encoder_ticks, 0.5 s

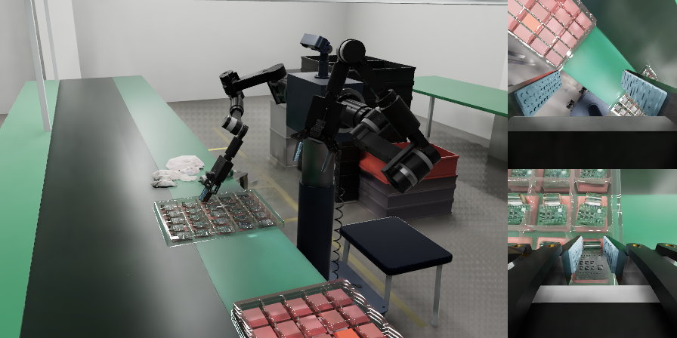R joints -25 53 -106 34 72 78, 461 -181 26, 54 1 -84, 0 -100 0, 32. L joints -52 -7 -113 79 -123 119, 303 496 388, 30 0 -95, 63 -75 20, 84. Camera 914 1670 859, -33 -88 -34, -94 35 0
1765,2656,842,2432,2869,2939,32,1455,1972,763,2946,644,3396,84

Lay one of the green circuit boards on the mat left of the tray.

1764,2656,842,2432,2866,2937,20,1455,1972,763,2946,644,3396,84
